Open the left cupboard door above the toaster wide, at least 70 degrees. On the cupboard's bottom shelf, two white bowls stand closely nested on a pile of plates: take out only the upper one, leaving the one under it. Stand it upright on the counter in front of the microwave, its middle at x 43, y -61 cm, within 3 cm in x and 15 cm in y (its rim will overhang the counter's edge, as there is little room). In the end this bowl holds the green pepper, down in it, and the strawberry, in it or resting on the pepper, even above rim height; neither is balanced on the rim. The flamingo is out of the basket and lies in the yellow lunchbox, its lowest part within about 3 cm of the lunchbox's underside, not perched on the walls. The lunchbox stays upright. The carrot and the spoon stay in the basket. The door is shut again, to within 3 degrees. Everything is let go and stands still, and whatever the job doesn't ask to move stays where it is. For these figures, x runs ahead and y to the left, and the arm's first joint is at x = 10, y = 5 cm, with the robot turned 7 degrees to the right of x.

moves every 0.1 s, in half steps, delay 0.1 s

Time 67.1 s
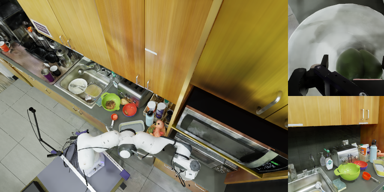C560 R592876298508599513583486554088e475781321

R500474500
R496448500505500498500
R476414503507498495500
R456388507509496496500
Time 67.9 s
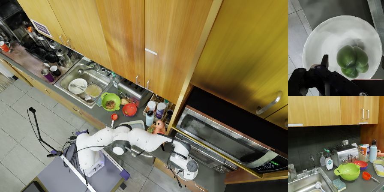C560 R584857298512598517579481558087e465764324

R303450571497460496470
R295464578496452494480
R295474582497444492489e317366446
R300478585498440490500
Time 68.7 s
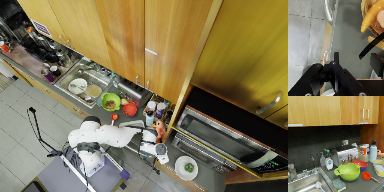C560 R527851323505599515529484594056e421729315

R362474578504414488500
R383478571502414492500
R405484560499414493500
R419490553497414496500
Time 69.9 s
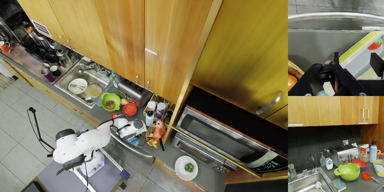C560 R475856357483598506412482545056e403727300

R448546568483430529500
R460562574479440537500
R490558564478458531500
R512554556478470525500
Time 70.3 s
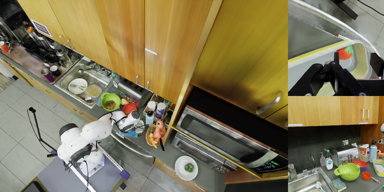C560 R459863367468594493406468509056e409726310

R535534538481486515500
R544514524487496507500
R547498517492502503500
R544488515497506501500
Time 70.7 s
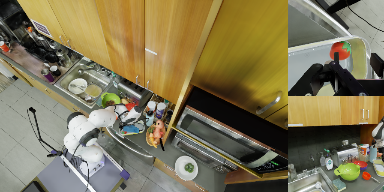C560 R457870371461590481408461500056e414728327

R539484515498506499500
R538484514498508499500
R537488512498506499500
R531492509498506499500
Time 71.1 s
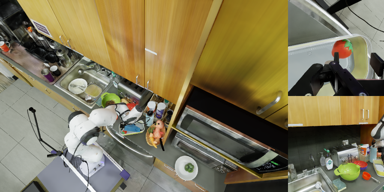C560 R458869372461590481408460501056e415729329

R521498506
R510502503
hold
hold
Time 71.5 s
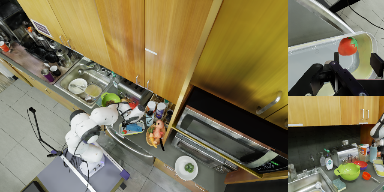C560 R462868373461590481408460503056e416729331

R497498501
R496496503
R496496503
R496496503
R496496503
R496496503
R496496503
R497496501
R497498501
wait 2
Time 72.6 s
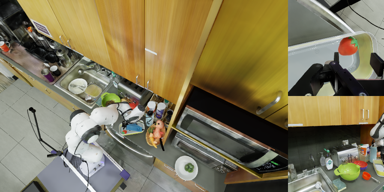C560 R462868373461590481408460503056e416729332

hold
R496500498
R496500498
R493520496504500502500
R491540495505502503500
R486560493505502503500
R486578488504502502500
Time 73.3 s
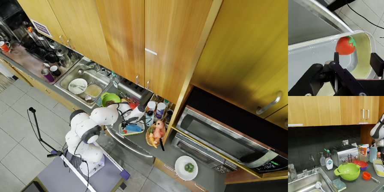C560 R460869373459589483409459503056e416730332

R489582486
R492578485
R497564487
R503552490
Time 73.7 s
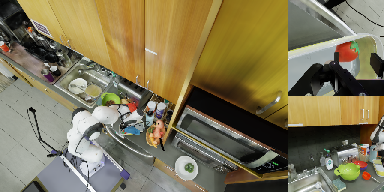C560 R456878372457589485410457504056e417731337

R506540492
R508532493
R512526495
R512522495
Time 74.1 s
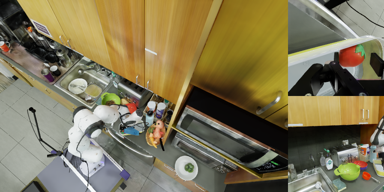C560 R454882371457589484410457504056e418732340

R513520496
R513518496
R513518496502498496460
R513518496502498496460
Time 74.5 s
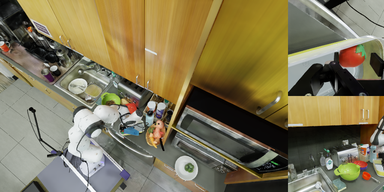C560 R455882372457589485410457504055e418732340

R512516495501498498460
R507512495499498497460
R507512495499498497460
R507512495499500497460
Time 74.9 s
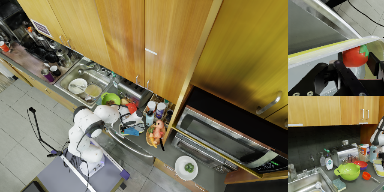C560 R455883371457589485410457503046e418733340

R507512495
R507512495
R507512495
R507512495
R507512495
R507512495
R507512495
R507512495
R507512495
R507512495
R507512495
R507512495
R519490498
R528466503
R548428502499502493490
R563392500500506491490
R569368474502526479490
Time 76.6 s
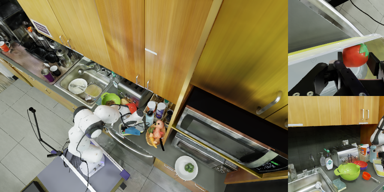C560 R459880372459590486409459502046e418732337

R571360448505542469490
R577364414509556460490
R579374392514562455490
R588398383514560458490
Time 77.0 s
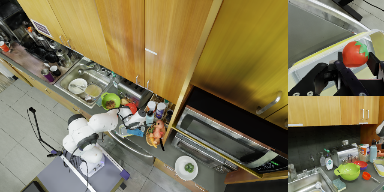C560 R474863365473596493405474519046e413727320

R597418383514554462490
R609438387512548468490
R619454388510544471490
R630466389507544477490
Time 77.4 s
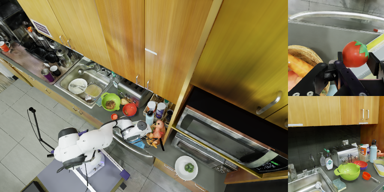C560 R491851348491599506410489543046e404727300

R639472389504542479490
R652478393501542485490
R661486398501544489490
R672498403500544496490
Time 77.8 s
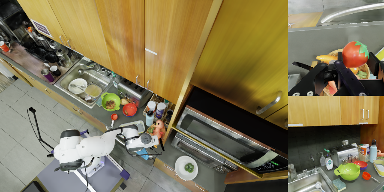C560 R510847331504599513422495562046e406727299

R680506405496544498490
R689514410494542504490
R693522416490542506490
R694528418490540511490
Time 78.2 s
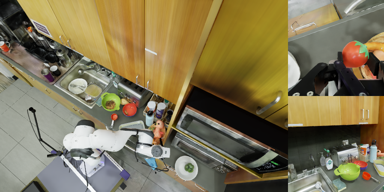C560 R534846317511598518441492580046e421729314

R693532420494540512490
R688536425497540514490
R684536429500540513490
R659552443500536513490
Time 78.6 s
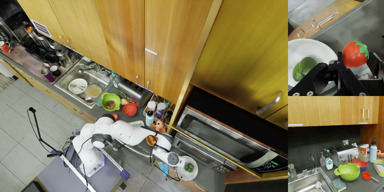C560 R563850303512598516463490592046e447745329

R635566458501530512490
R598592480499520511490
R569610492500512509490
R545610505499506506490e557584484
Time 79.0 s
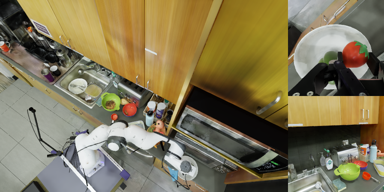C560 R577860296511598515475488596046e463760328

R531600509500504504490
R527570509
R524544510
R522522509
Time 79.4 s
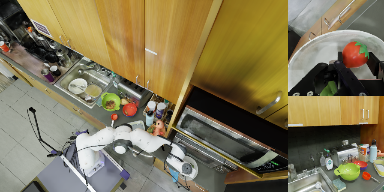C560 R579878295508599515476487596046e469770326

R521510511
R517502511
R514500512
R512498513
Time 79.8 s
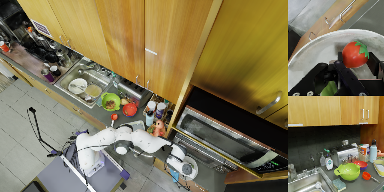C560 R580879295509598515477487596046e470772325

R512498513
R512498513
R511498510
R506498505
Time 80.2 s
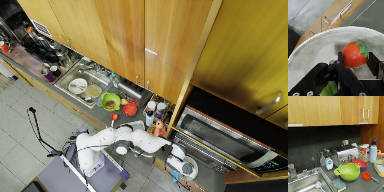C560 R581879296509598515477487596046e471772325

hold
hold
hold
hold
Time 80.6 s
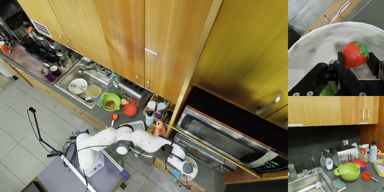C560 R582879296510598515477488597046e471773325

R496498498
R496498500
R496498500
R496498500
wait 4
R498498499499500502514
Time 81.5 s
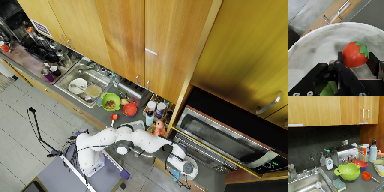C560 R582879296509598515477487597046e471773325

R498498499499500502513
R498500499497500501513
R500500500498500499508
hold
